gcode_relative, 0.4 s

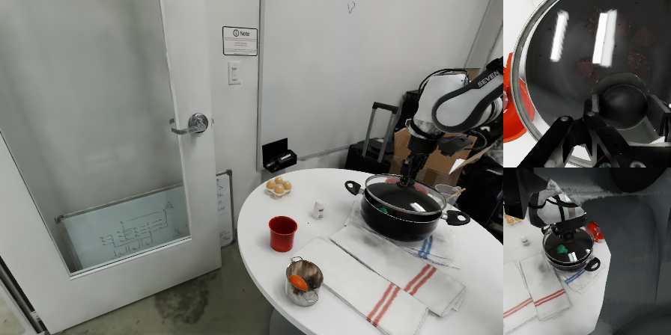R 605 -130 183, 0 1 -100, 0 100 1, 46. Camera 328 713 595, 72 -51 -46, -57 -82 2

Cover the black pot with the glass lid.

G91 G1 X-0.5 Y0.8 Z-0.4 A0.0 B0.0 C0.0 S5.5
